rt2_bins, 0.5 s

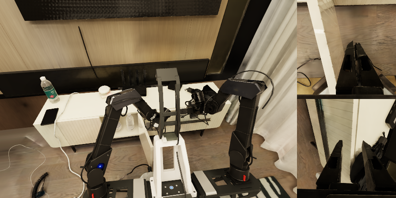R 363 -209 375, 71 11 -70, 70 3 71, 25. L 286 31 317, 53 1 -85, 3 -100 0, 0. Camera -294 131 1066, 75 -8 -65, -11 -99 0

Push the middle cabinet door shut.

0 128 128 128 128 128 128 195 126 143 89 128 128 128 254
